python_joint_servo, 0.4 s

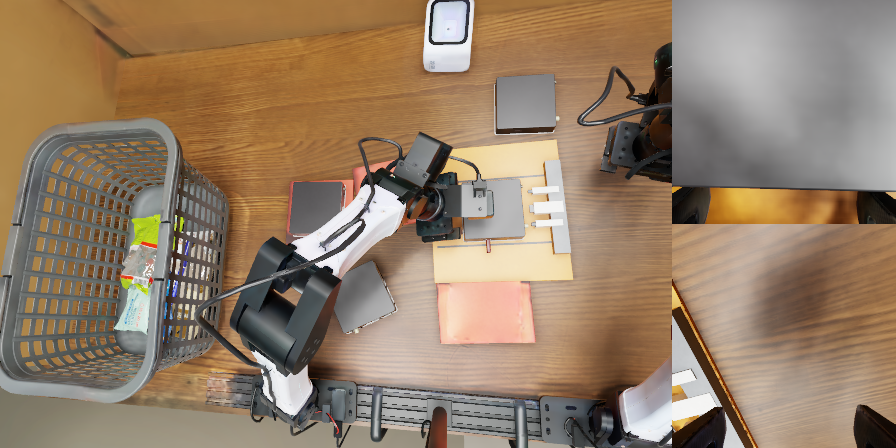R joints -6 117 97 -72 0 11, 388 -288 108, 0 0 -100, -26 -97 1, 61. L joints -30 120 75 -28 20 55, 345 -24 22, 6 -45 -89, -100 -4 -4, 69. Camera 145 -11 858, 21 24 -95, 4 -97 -24
right.servo_j([-0.098, 2.048, 1.697, -1.261, -0.008, 0.191])
right.gripper.move(0.061)
left.servo_j([-0.531, 2.092, 1.313, -0.497, 0.349, 0.955])
left.gripper.move(0.069)

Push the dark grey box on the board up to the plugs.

right.gripper.move(0.060)
left.servo_j([-0.567, 2.134, 1.391, -0.501, 0.368, 0.927])
left.gripper.move(0.068)
